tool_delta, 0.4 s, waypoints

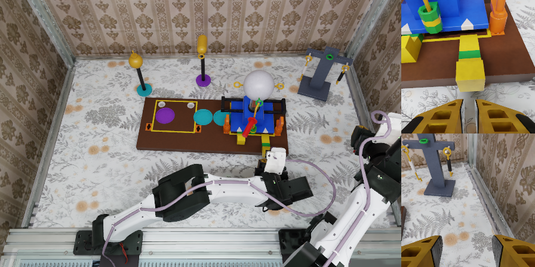R 441 727 414, 24 42 87, 96 0 -26, 43. L 190 913 412, 5 50 86, 100 4 -8, 9. Camera 959, -2 87 50, 100 3 0

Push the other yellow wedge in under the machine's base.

R500500500500500501501 L515504510497501495499
